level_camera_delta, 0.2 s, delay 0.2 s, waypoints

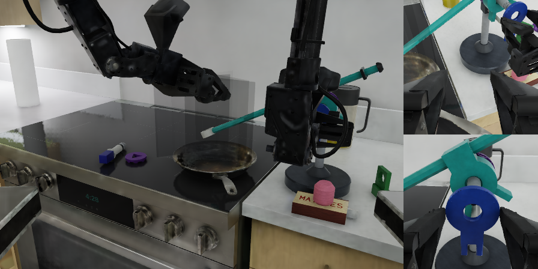R 227 200 680, 44 0 90, 90 0 -44, 51. L 28 141 637, 76 31 57, 60 0 -80, 41. Camera 397, 0 33 94, 100 0 0

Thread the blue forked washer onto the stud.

R504496504500500500487 L500499500501500500499
